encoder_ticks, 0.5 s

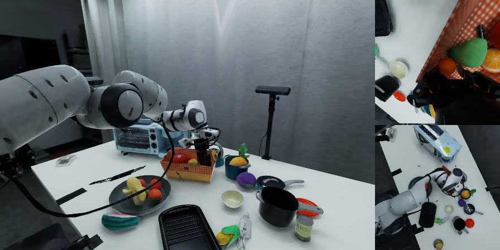R joints 12 69 -8 -50 -5 112 45, 754 65 36, -9 -22 -97, 53 81 -24, 62. Camera 110 -418 499, 71 65 -27, 66 -75 -5
2189,2834,1959,1485,1990,3321,2559,62

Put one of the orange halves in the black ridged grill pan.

2188,2836,1960,1487,1989,3321,2559,19
